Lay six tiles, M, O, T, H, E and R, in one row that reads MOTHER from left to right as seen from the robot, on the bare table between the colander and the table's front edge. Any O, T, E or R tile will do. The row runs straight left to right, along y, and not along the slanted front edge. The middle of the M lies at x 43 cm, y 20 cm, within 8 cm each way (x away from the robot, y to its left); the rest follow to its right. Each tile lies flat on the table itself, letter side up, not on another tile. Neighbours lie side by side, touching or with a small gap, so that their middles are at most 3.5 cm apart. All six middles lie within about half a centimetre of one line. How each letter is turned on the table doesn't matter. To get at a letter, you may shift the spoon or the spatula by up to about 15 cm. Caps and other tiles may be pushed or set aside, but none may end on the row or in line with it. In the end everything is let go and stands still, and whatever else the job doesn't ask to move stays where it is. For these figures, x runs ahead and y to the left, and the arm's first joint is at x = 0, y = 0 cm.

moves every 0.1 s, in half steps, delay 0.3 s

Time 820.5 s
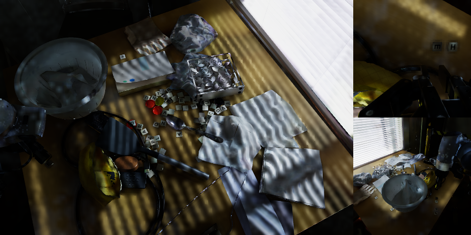C562 R414672309502600501421501561011e370522246

R664478529499460506500
R656498576499460506500
R650514607498460508500
R637532634498462508500
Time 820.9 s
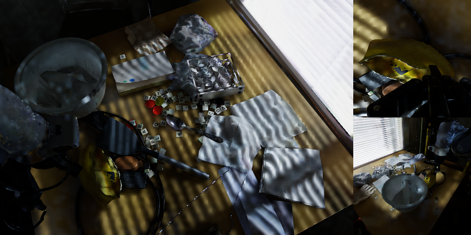C562 R439664302505600502413503548000e373522243

R628544647498464508500
R602566657498470508500
R578582663498476508500
R546600643498482508500
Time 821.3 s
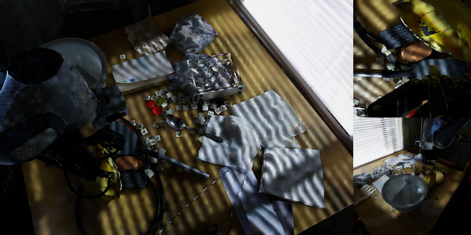C562 R460664318504600502406503534000e387530252

R525610621499488506500
R511602581497494505500
R508590553
R509566531
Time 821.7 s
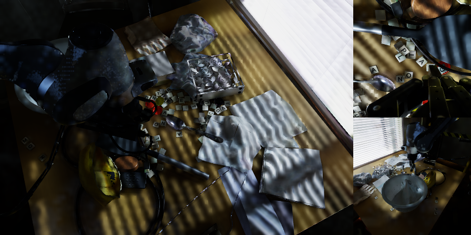C562 R468676339503600502403502524000e399544264

R511550519
R512534512
R509526509
R507516508
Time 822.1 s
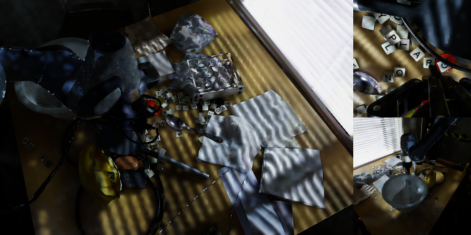C562 R467688345501600501403501523000e404553271

R505510507
R505506507
R505504507
R504504506
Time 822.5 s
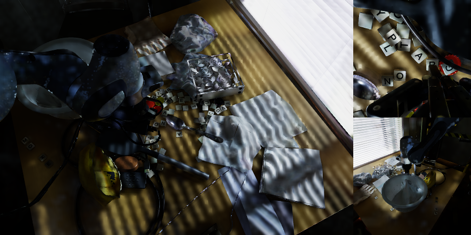C562 R468691345501600501403501524000e405556272

R503504504
hold
hold
hold
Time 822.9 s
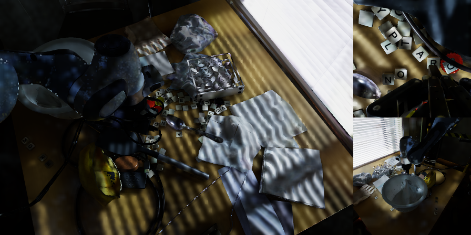C562 R469691346501600501403501524000e405556272

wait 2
R498502499
R496506498
R495510497
R494514495499500502500
R494514495
R494514495
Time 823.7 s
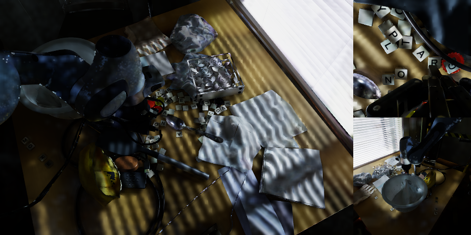C562 R469692346501600501403501524000e405557272

R495508497
R496504498
R496502498
R496502498
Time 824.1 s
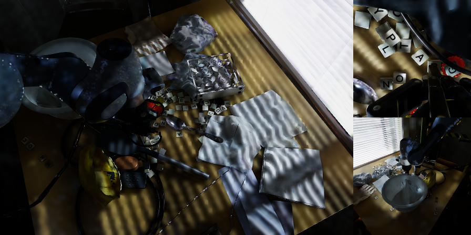C562 R468694345501600501403500524000e406558273

R496502498
R496502498
R496502498
R496502498
R496502498
R496502498
R496502498
R496502498
R496502498
R496506498
R496512498
R499512502
R500514504
R503516508
R506516514
R509516518
R513516524
R515516528
R515516528
R516516526
R517516524
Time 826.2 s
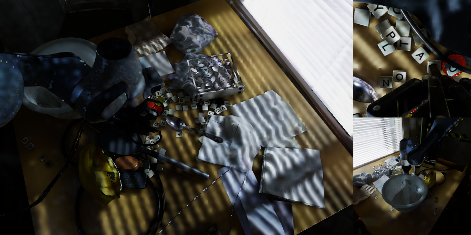C562 R469694347501600501403501523000e406559273

R517516524
R517514524
R516512521
R514510520
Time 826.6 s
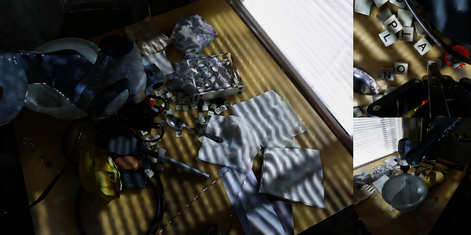C562 R470694350502600502403501523000e406561274

R511510514
R508510511
R507510508
R506510505
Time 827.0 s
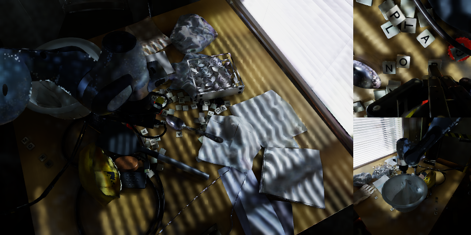C562 R471694352502600502403502523000e406562275

R506510505
R506510505
R506510505
R506510505
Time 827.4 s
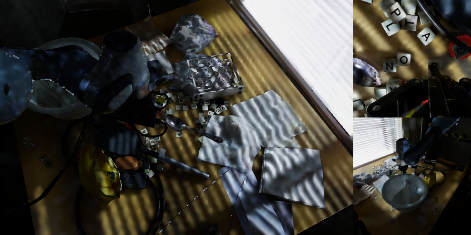C562 R472694352502600502403502523000e407563275

R504492502
R500472500
R495470496498502504538
R489468490498502504538
R491476491498504504535
R491488491498504504526
R492492494498504504517
R494494495499504502508
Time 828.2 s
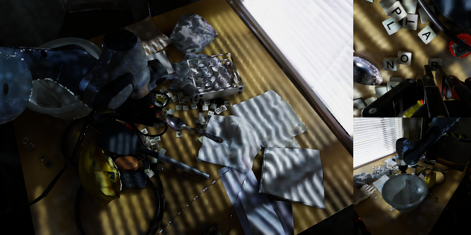C562 R472693352502600502403502523021e406563275

R497492496
R499490497
R501488498
R501488498
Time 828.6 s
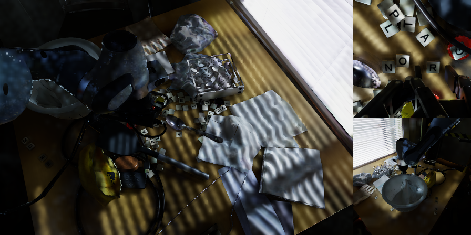C562 R471694352502600501403501524039e406562275

R501488498
R501488498
R501488498
R501488498
R501490498
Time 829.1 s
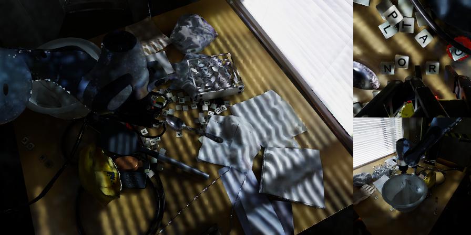C562 R471694352502600501403501524039e406562275

R499494497
R497498496
R495500496
R495502496
